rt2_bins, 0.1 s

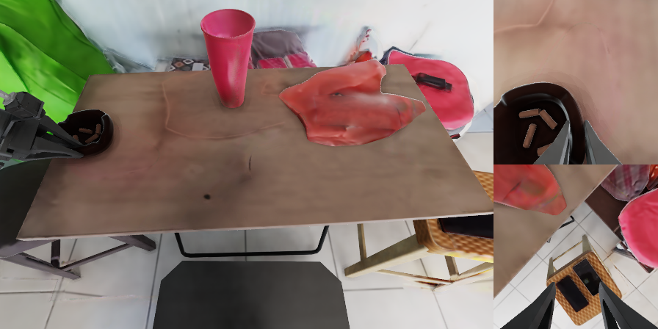R 529 -471 102, 24 25 -94, 73 -68 1, 44. L 435 330 26, 14 -57 -81, -99 -7 -12, 14. Base. Camera 218 21 361, 49 0 -87, 1 -100 1

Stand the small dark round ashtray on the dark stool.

0 128 128 128 128 128 128 143 126 129 130 130 131 127 255 128 128 128
